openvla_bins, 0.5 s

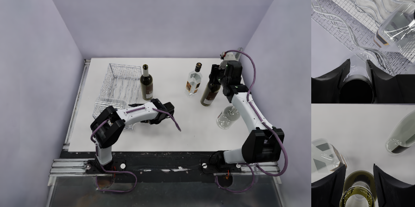R 323 -153 931, -4 -55 83, 100 -3 3, 48. L -130 27 925, -57 -22 79, -12 98 18, 31. Camera 961, 0 -49 -87

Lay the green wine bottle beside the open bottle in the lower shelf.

128 128 128 128 128 128 146 126 126 125 129 124 133 204
